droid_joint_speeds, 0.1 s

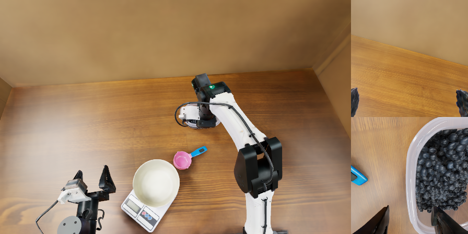R joints 15 125 111 -69 3 -70, 438 -138 113, 12 -2 -99, 99 -9 12, 36. L joints 4 2 2 -5 2 -14, 246 258 195, 100 3 -8, 5 -97 25, 88. Camera 71 -4 865, 47 -2 -88, -7 -100 -1

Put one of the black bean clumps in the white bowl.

[-0.02, 0.10, 0.14, -0.07, -0.02, 0.65, 0.59, 0.00, 0.00, 0.00, 0.00, 0.00, 0.00, 0.00]
